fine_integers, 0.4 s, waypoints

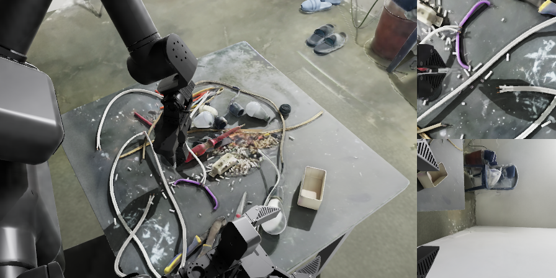R 476 -225 232, 94 16 -29, 16 -99 -2, 108. L 343 147 65, -1 0 -100, -78 63 1, 7. Camera 183 -428 897, 26 57 -78, 92 -40 1
47631,-22463,23185,-24312,-1804,-18047,10780,34322,14717,6548,13472,-28338,-105,716

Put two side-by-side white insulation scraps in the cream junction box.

47631,-22463,23186,-24312,-1804,-18047,10780,44975,4604,8670,17299,-25819,4368,62
